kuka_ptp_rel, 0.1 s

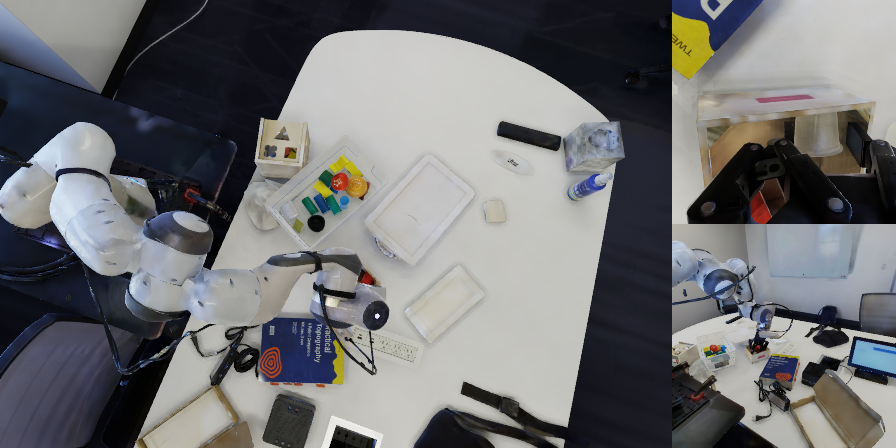R joints -24 68 26 -80 -22 121 -57, 598 2 49, -35 16 -92, -82 42 38, 49. Camera 630 -79 1423, -6 18 -98, 95 33 0

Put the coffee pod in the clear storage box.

PTP_REL {A1 -0.07, A2 -0.08, A3 0.02, A4 -0.07, A5 0.01, A6 -0.03, A7 -0.03}
GRIP(49.7)
